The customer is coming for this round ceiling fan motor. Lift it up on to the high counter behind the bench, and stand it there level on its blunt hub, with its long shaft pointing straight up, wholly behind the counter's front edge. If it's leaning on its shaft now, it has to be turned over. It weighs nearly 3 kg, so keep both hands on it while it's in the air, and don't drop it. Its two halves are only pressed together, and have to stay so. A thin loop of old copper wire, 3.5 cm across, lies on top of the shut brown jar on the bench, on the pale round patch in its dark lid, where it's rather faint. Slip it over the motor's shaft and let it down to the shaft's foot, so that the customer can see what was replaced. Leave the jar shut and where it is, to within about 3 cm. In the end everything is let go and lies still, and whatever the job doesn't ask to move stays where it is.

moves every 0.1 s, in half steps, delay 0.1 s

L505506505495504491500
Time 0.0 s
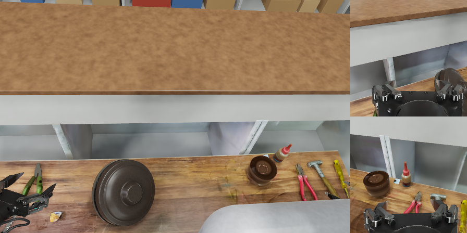C554 R651714341460558571588503548088e657630210 L433678324523559578596498473088e462634188

L511512509490506483500
L514518516485510474500
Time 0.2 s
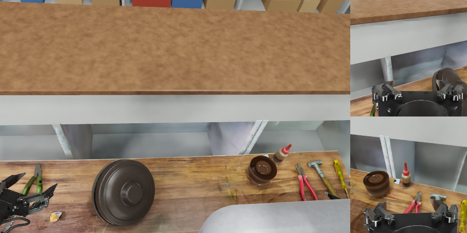C554 R651714341460558571588503548088e657630210 L434679324527559576595493471088e460634190

L518524516482512469500e418472542
L516528520478512465500e407462553
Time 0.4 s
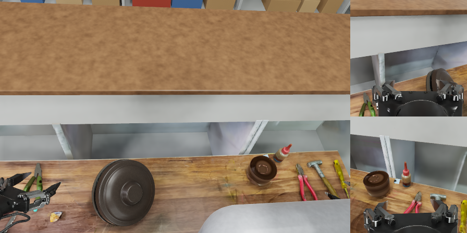C554 R651714341460558571588503548088e657630210 L437680326536560571593482468088e453632194

L520536517476514463500
L520538521476514463500
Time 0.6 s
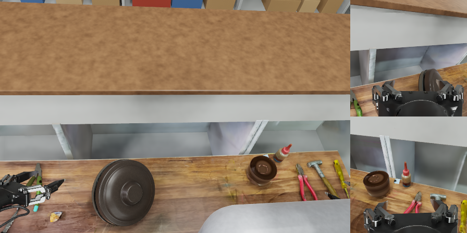C554 R651714341460558571588503548088e657630210 L439683327548560564588467465088e444629199

L519536523477514461500e412460588
L523542525477514461500e415454598
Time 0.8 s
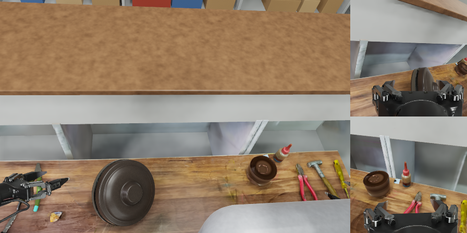C554 R651714341460558571588503548088e657630210 L442686330560556557580452464088e435626208

L528558520474514465500
L535570523479510473500
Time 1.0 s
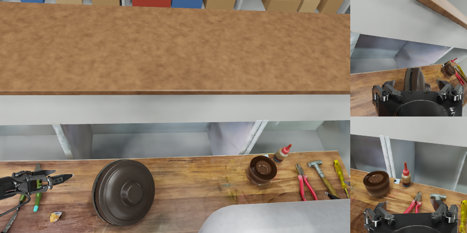C554 R651714341460558571588503548088e657630210 L445690332571551549570438464088e428623217

L541574527484506480500e479520584
L537560523492504487500e488514563
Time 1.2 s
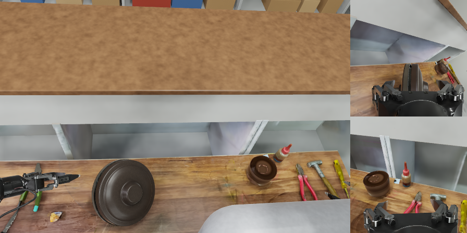C554 R651714341460558571588503548088e657630210 L449696335577547543563430466088e425624226

L525550513495504495500
L511526507
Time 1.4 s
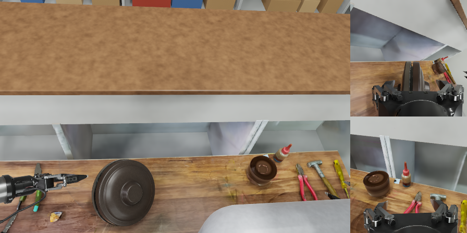C554 R651714341460558571588503548088e657630210 L453702336579546541560426467088e424626232

L505506505
hold
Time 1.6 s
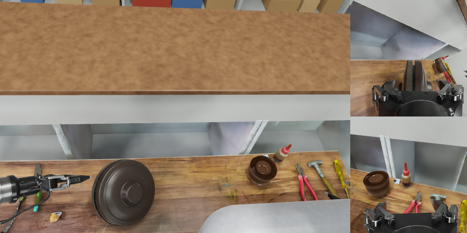C554 R651714341460558571588503548088e657630210 L454705337579546540559426468088e424628233

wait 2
L521512511500502500500
L544526520500504500500
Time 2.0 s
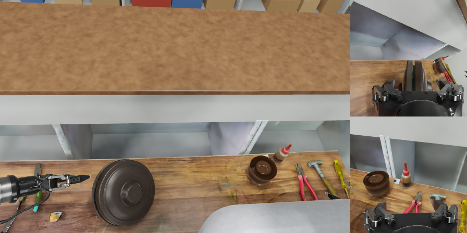C554 R651714341460558571588503548088e657630210 L454705337579546540559426468088e424628234

L560532524500506498500
L561532524500506498500e504518531
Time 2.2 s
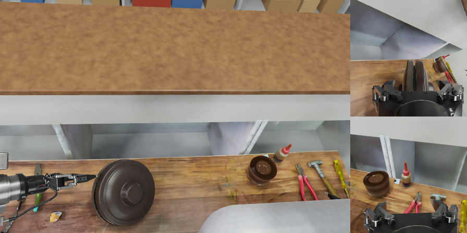C554 R651714341460558571588503548088e657630210 L459708339580546539558426467088e425631236

L552528523e500508530
L544528516498506500500
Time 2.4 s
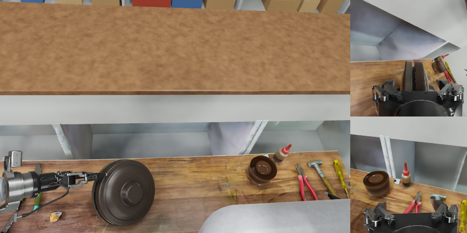C554 R651714341460558571588503548088e657630210 L465711342581545538557426466088e426633238

L525514509
L509504505
